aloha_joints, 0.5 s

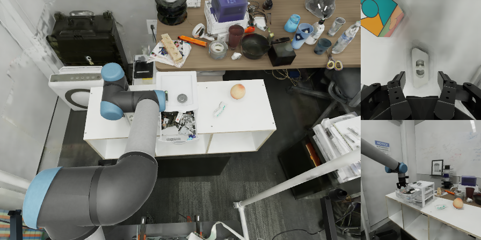R joints -179 -56 86 -119 -91 -24, 674 148 370, 0 -1 -100, 42 -91 1, 54. Camera 158 -86 1303, 45 0 -89, -1 -100 0
[-3.117, -0.982, 1.495, -2.084, -1.581, -0.413, 0.63]

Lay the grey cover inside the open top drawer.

[-3.116, -0.968, 1.514, -2.115, -1.577, -0.412, 0.64]
